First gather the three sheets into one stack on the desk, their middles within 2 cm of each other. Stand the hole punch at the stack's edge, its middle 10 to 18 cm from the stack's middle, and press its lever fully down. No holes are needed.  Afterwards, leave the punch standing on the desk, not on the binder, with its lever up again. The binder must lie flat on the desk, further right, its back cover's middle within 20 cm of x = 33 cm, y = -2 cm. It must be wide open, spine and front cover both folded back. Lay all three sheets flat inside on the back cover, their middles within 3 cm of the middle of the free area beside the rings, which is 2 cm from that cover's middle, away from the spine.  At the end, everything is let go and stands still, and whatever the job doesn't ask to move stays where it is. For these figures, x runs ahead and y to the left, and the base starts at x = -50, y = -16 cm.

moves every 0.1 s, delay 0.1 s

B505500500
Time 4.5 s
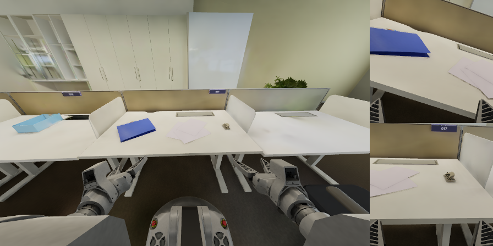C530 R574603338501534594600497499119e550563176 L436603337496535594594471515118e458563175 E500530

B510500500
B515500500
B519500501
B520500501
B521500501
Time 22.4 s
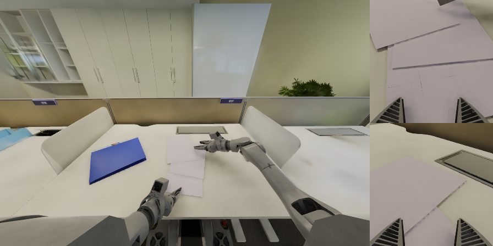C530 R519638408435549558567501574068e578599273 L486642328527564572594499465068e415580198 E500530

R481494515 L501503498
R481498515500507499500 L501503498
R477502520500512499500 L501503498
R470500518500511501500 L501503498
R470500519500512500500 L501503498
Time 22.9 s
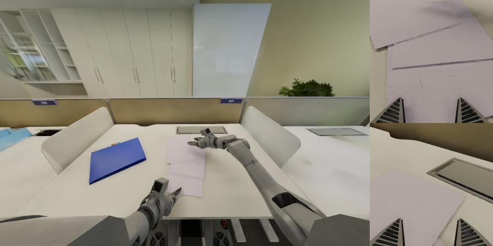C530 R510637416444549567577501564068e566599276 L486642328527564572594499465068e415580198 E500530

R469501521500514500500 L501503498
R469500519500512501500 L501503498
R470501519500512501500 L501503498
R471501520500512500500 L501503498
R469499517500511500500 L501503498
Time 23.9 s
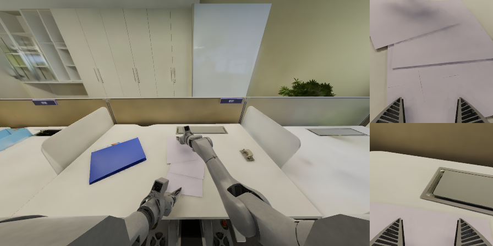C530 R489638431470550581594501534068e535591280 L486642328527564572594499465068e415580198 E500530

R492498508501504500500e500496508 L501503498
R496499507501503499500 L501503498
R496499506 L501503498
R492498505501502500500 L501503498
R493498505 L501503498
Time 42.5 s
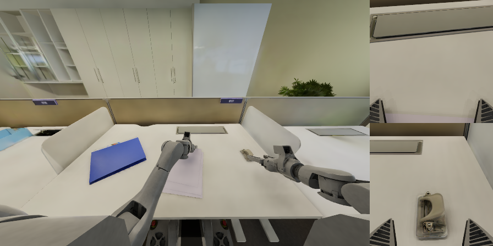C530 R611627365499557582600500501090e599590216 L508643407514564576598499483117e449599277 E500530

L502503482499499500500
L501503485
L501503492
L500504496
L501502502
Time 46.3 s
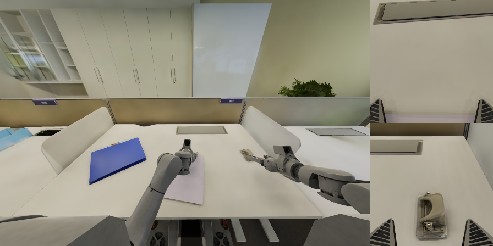C530 R611627365499557582600500501090e599590216 L507642384513564576599498484118e445604259 E500530

L502506472
L504505465499502501500
L503506469
L500506469499502501500
L501505467
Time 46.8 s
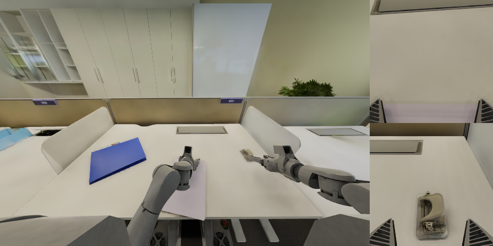C530 R611627365499557582600500501090e599590216 L509642372515564575598498482118e443605250 E500530

L501506471500502501500
L501505476
L501505478
L501505481499501500500
L500505488
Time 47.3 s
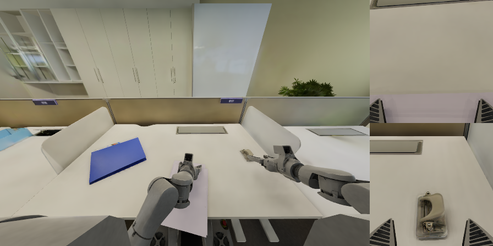C530 R611627365499557582600500501090e599590216 L510642361516563576598499480118e439605242 E500530

L500505493
L501504496
L503497504
L504489511
L503490510
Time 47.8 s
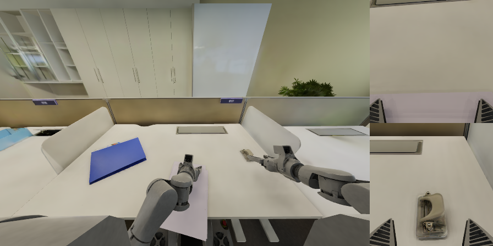C530 R611627365499557582600500501090e599590216 L510641362517564575598498479118e440605241 E500530

L501495505
hold
hold
hold
hold
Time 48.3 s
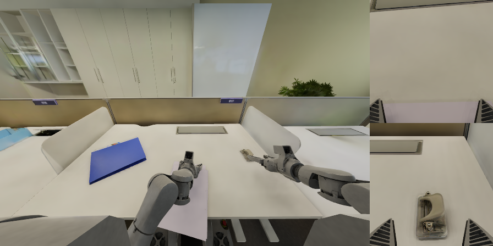C530 R611627365499557582600500501090e599589215 L511640363517564575598498479118e442605244 E500530

hold
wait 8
R490501489501496501491 L499500505498500501500
R479501478503493502491 L498501510496499501500
R476503471503492502500 L499499514496499501500
R484504478501495501500 L501498510
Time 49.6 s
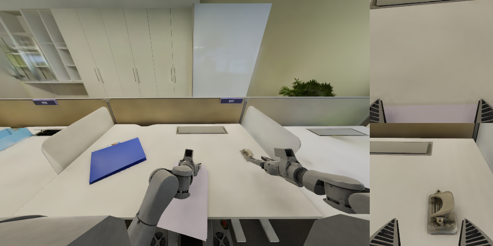C530 R604627358490554584599502510080e597585206 L510640367515568572598499480118e446605248 E500530

R484503479501495501493 L501498510498499500500
R479500476503493501493 L499500512496499500500
R476502471503492502500 L499499514496499500500
R484503479502495502500 L501498510
R483503479502495501492 L502501505
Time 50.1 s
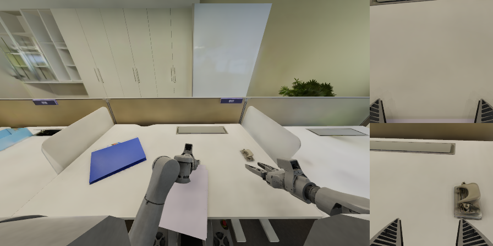C530 R596628348481551584598504520073e594578194 L509640371514571569598499482118e451605253 E500530

R477502475502493501492 L500505502499500500500
R474502471502492502500 L500506502
R482502480502495502500 L501504502
R483503479502495502492 L501502501
R478502475502493502492 L501501501
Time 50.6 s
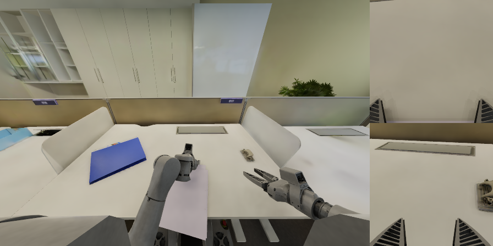C530 R584627336469546583594505533057e589570184 L508643372513572568598499482118e451605255 E500530

R475503471502492502500 L501502500
R484503479501495501500 L501502500
R484503479502495501492 L501502499
R478502475503493501492 L502503499
R475502471503493502500 L502503499
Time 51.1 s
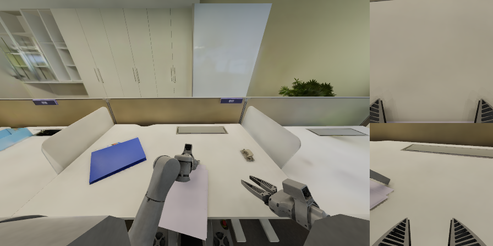C530 R575628325459542581590505543046e585564178 L508643372513572568598499482118e451605254 E500530

R484501480501495502500 L502503499
R484502480501495501492 L501503498
R479501476503493501492 L501503498
R475502471503492502500 L501503498
R484501480502495501500 L501503498
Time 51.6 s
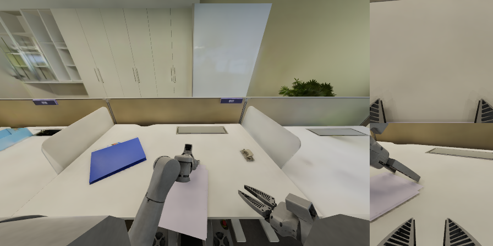C530 R564628314449538577584505553038e582559174 L508643372513571569598499482118e451605254 E500530

R483501480502495501492 L501503498
R477501475502493502492 L501503498
R475502471502492502500 L501503498
R484501480502495501500 L501503498
R483501480502495501492 L501503498
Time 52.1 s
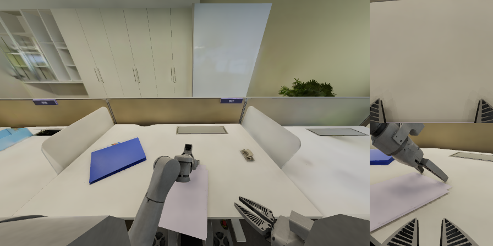C530 R554629302440533572578504563027e580555172 L508643372513571569598499482118e451605254 E500530

R477501475503493502492 L501503498
R475501471503492502500 L501503498
R484501480502494501500 L501503498
R483501480502494501492 L501503498
R477501475502493502492e492500499 L501503498
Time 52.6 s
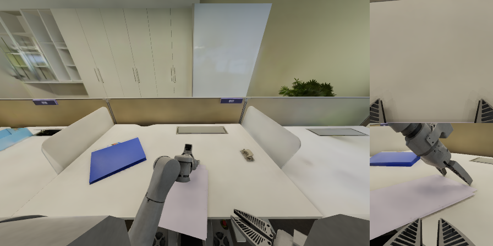C530 R545629292431529567570503571016e578554171 L508643372513571569598499482118e451605254 E500530

R474501472503492502500e492500499 L501503498
R483500482502495501500 L501503498
R482501483502495501496 L501503498
R475502478503493501500 L501503498
R472503475503492502500 L501503498
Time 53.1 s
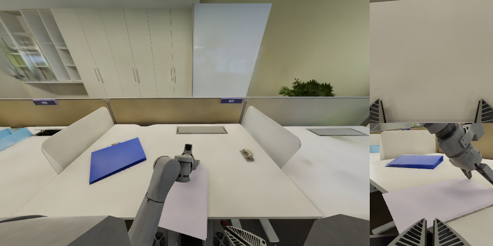C530 R534630279423526559561502579004e576555171 L508643372513571569598499482118e451605254 E500530

R482501485503495502500 L501503498
R480507493502497501496 L501503498
R471513496502497500500 L501503498
R468515499502497501500 L501503498
R481508502 L501503498
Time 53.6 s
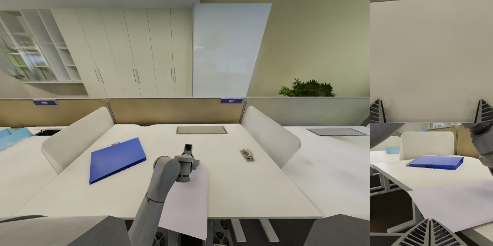C530 R521635273418523553555501584000e572558172 L508643372513571569598499482118e451605254 E500530

R483510507 L501503498
R480513509 L501503498
R481512510 L501503498
R485511509 L501503498
R488509508 L501503498
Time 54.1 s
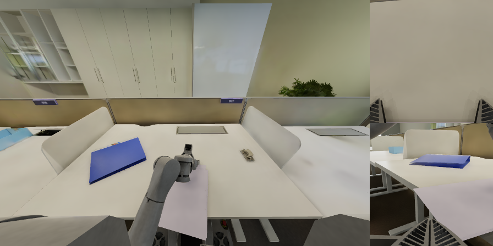C530 R512641275418522553554501584000e567563174 L508643372513571569598499482118e451605254 E500530

R491506507 L501503498
R493505506 L501503498
R493505506 L501503498
R494504506 L501503498
R495503506 L501503498
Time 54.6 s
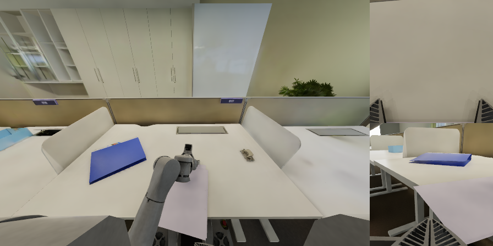C530 R508643277418522553554501584000e564566176 L508643372513571569598499482118e451605254 E500530

R495503505 L501503498
R495504505 L501503498
R495504505 L501503498
R496502505 L501503498
R498501504 L501503498
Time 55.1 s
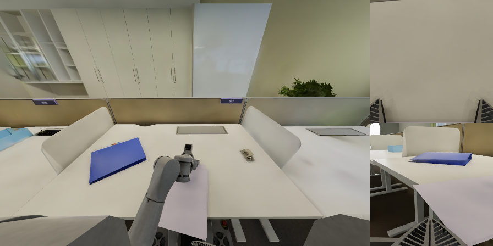C530 R507645278418522553554501584000e563567176 L508643372513571569598499482118e451605254 E500530

R499500503 L501503498
R499500503 L501503498
R499500502 L501503498
R498500502 L501503498
R499500502 L501503498
L501503498
L501503498
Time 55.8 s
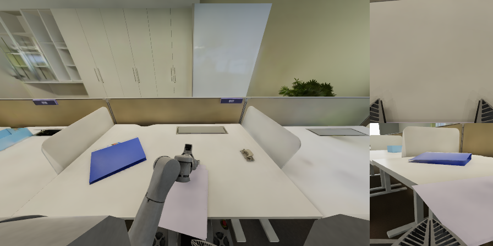C530 R506645278418522553555501584000e562566176 L508643372513571569598499482118e450605254 E500530

L501503498
L501503498
R496500502498500496500 L501503496
R493499505495500492500 L500503493
R493497505494501491500 L500503491
R493497504493501492500 L500503491
R495498501495500496500 L501503489
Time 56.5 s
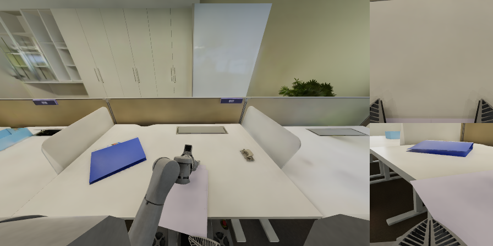C530 R503644281422536551555500584000e560562174 L508643370514571569598498482118e450605252 E500530

R499498499 L502503487
R499500497 L502503485499501501500
R499500496 L502503485
R499500496 L502503485499502501500
R499500496 L502503486
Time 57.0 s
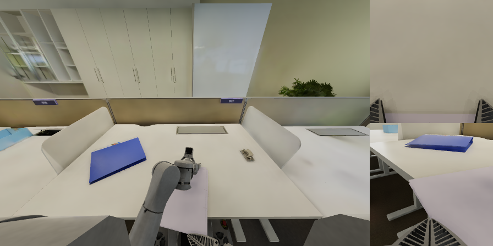C530 R503644281422536551555501584000e558560173 L509643364514572568598499481118e450605248 E500530

R500501498 L502503485
R500501499 L502503485500502500500
L501503490
L501503495
L502499499
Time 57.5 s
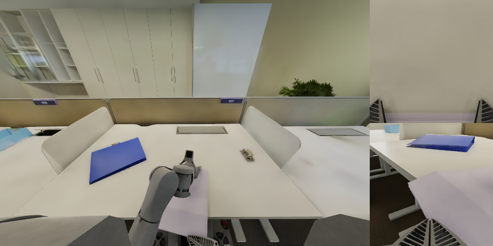C530 R503644281422537550554501584000e558560173 L510643361515571568598499479118e449605245 E500530

L502497501
L503495503
L502494504
L501495504
L501495504
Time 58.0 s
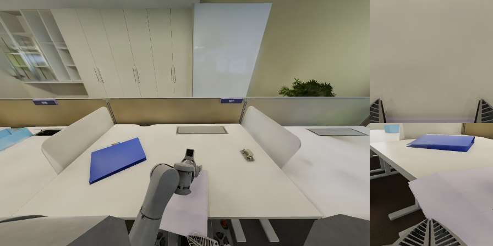C530 R503644281422537550554501584000e558560173 L511641361515572568598499479118e450605247 E500530

L501495504
L500496504
L498499502
hold
hold
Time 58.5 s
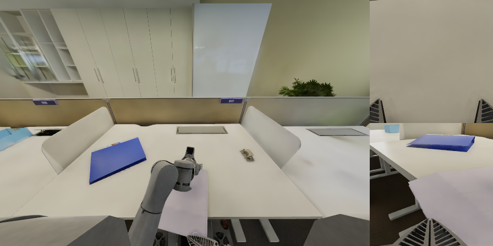C530 R503644281422537550554501584000e559560172 L511640363516572568598499479118e448605249 E500530

hold
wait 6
R508495495 L489490500505501502500
R516490490 L478480499509502504500
R516486486 L473478498511502505500
R520483490 L470484496508503506493
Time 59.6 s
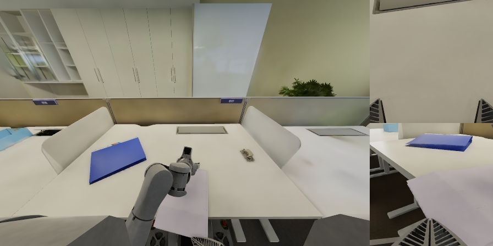C530 R508642278422537551555500584000e561557171 L504633362514565575597505477118e440605247 E500530

R526480495 L467490494504504507493
R528478496 L465492494502505507500
R517485496 L479495494501504505500
R516488501500501500514 L478499493499504505488
R523487508500503500507 L469501492498504506488e456481511
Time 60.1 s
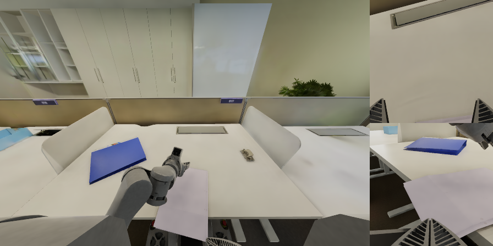C530 R521634278423537552556500583002e567553169 L491630359514564575594514470105e424600246 E500530

R528487510499504500506 L458498496499504509495
R516492505 L475498498499503506500
R513495508499503500506 L475498498499503506489
R518496516498505500506 L468499495498504507489
R522496520498506500500 L461499495498505509494
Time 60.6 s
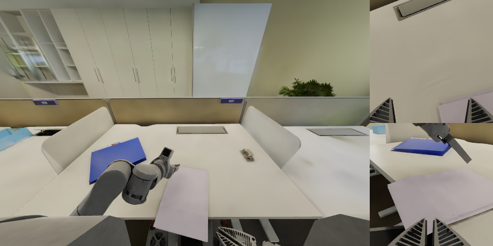C530 R533631284428540557562501578010e569552169 L473629356511568572590524463086e404589249 E500530

R513496514499504500500 L476500496499503506500
R513497516500505500508 L477502494498503506488
R518497522499506500508 L471501492497505506488e464458498
R521496526499507500505 L463501492497505508495e459445496
R512496517500505500500 L477502494498503505500
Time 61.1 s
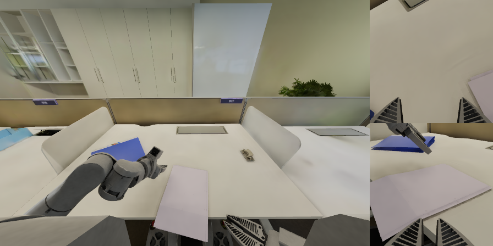C530 R542631292433542562569502573017e570554170 L460628354509571570584532457073e391574248 E500530

R513497517500505500508 L478503493498503505489
R518497522499506500508 L470501492498504506489e477450490
R521496526499507500505 L464502490497505508494e476439488
R512497517500504501500 L479506490497504505500
R512497517500504500508 L479508489496504505489
